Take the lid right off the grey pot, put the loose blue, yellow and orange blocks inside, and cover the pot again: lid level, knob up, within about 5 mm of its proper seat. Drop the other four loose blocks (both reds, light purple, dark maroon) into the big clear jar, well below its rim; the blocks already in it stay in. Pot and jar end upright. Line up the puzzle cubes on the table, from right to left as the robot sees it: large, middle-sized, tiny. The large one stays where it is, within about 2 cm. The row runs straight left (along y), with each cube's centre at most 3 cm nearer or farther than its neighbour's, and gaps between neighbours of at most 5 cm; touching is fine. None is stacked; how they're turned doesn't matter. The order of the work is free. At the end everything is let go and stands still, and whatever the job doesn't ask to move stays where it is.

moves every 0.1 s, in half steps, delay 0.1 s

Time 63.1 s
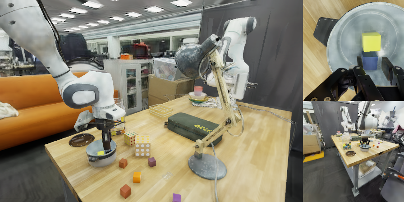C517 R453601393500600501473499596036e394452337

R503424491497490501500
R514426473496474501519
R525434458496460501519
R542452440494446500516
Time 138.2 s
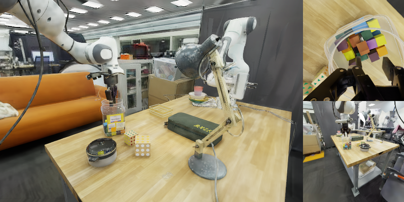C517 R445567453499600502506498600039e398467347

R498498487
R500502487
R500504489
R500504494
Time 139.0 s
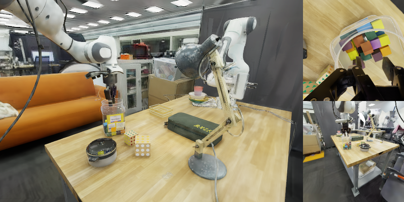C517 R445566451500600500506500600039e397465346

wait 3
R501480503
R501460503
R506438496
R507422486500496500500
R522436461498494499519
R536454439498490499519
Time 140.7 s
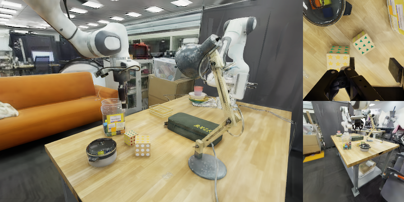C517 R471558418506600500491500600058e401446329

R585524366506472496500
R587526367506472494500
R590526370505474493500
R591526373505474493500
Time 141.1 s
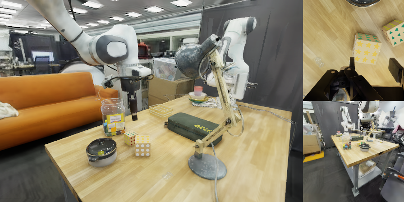C517 R484563396508600502480500598058e404442321

R592528377505474493500
R595530379506474494500
R597530381506474494500
R598532384506474494500
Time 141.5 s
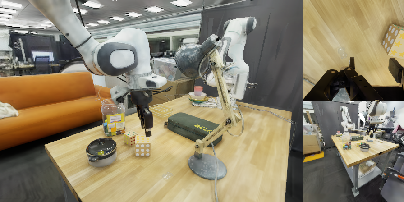C517 R499570372511599503467501595058e410440314

R598534388508474494500
R600540391508474494500
R603546392506474494500
R609552394506476494500
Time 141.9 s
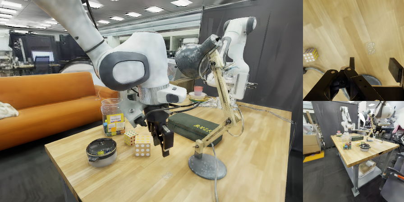C517 R512574351513599506457500590058e417441309

R610556398507476492500
R611558405507476492500
R609554419507478492500
R604552432506480494500
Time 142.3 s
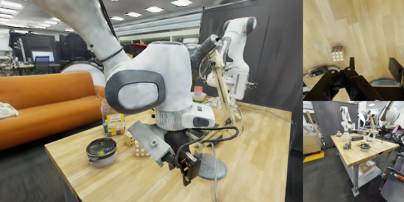C517 R522581334514599508449500586058e425444304

R592550454506484494500
R583550470506486494500
R567540491506490494500
R552528508506492496500
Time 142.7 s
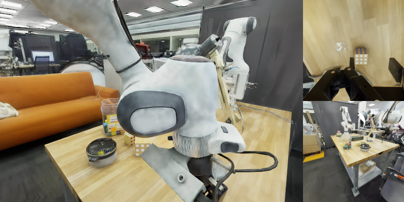C517 R531587323515598509443501582058e433449300

R541516516506494496500
R538508519506496496500
R535506516506498496500
R534506512506498496500
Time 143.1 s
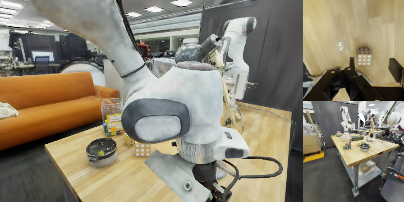C517 R532589323515598510441501581058e435451300

R531508509505498498500
R522506503
R514504503
R506502502
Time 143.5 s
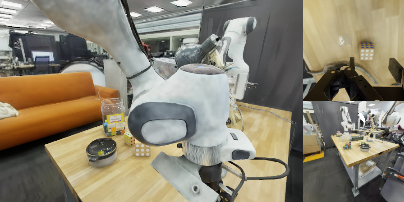C517 R536590324517598512441500580058e437453300

hold
R495496502
R494496500
R494496498
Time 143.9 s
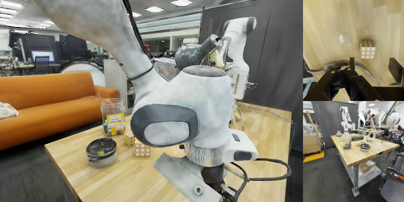C517 R537590325517598513440500580058e438455300

R494496498
R494496498
R494496498
R494496498
R494496498
R499522502
R504546506
R507570509
R515588512
R524586510
R530578511
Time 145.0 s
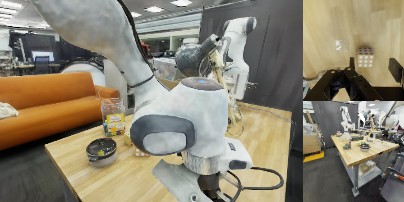C517 R535597325515598512441499580058e440458301

R529554508
R527532507
R523518506
R521510505
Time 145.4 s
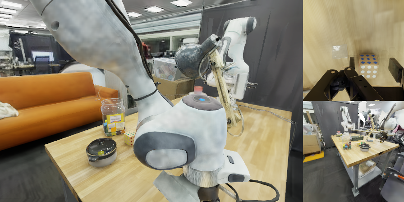C517 R537604326515598512441499580058e444463302

R518510504501500496460
R514510503501500496460
R508510501501500498460
R504508501500500500460
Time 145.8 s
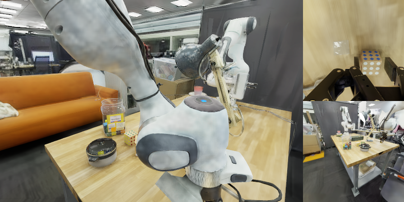C517 R539605326516598513441500580041e445464302

R502504501500500500464
R500500500500500500471
R498500499500500500471
R496500499500500500471
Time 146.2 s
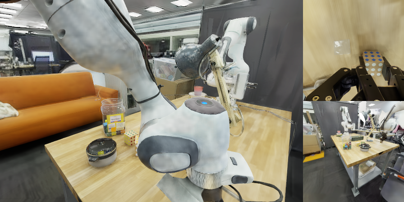C517 R540605327517598513441500580030e445465302

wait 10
R496500499
R496500499
R496500499
R496500499
R496500499
R496500499
R496500499
R492484497
R489466494
R479440505499490502490
R471414515500480500490
R452402547500468500490
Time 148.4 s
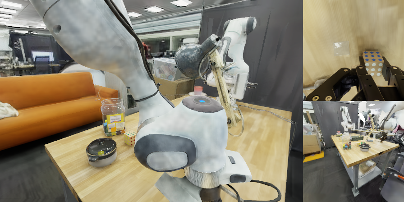C517 R538603326517598513439500579030e444463301

R432400574499458502490
R412410601497450503490
R401422614497446503490
R398436623497442501490
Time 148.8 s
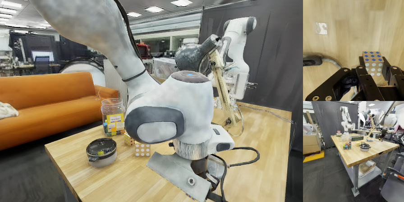C517 R530592338514598517424499565030e437454301

R400446624496442501490
R403454621496442501490
R407458620496442499490
R411462621496442499490
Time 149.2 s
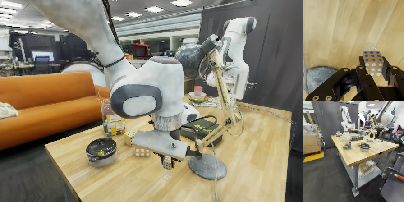C517 R512585362507597521407499536030e430448304

R415466623496442499490
R417472623496442499490
R420474627496442499490
R425478631496444499490
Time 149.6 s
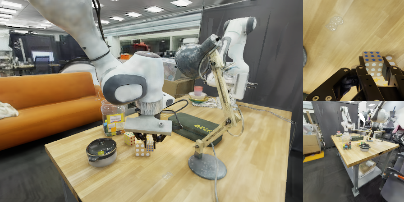C517 R496583381501597523400499507030e426447308

R430480634496444499490
R435488638496444499490
R438498641496442499490
R439508644496444499490
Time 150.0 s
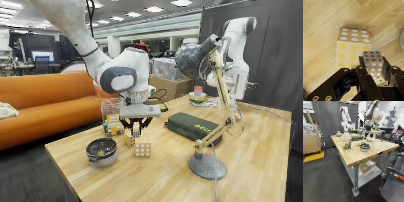C517 R482580399495597522402499481030e424448313

R443516645497444497490
R449524641497446497490
R453528636499448497490
R465538619498456499490
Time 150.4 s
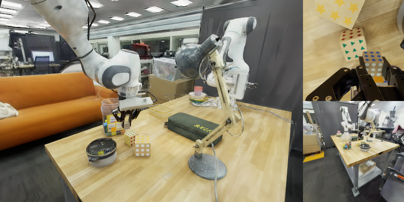C517 R469582418489598519412500453030e424454321

R476544604496460499490
R495566575497472497490
R512584551497480497490
R521590531497490497490
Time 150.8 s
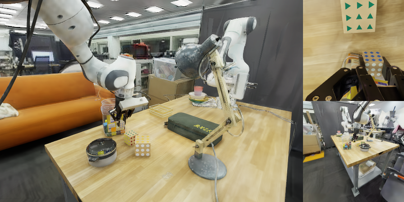C517 R460590432485597517423499436030e426464329

R527588520497494497490
R529570519
R531554519498500493490
R529532519498500493490
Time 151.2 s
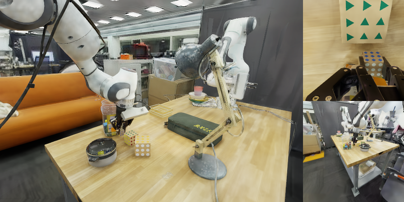C517 R460602432483597516425497434030e429472333

R530516517499500491490
R528506516499500491490
R527502514499500491490
R526502511499500491490
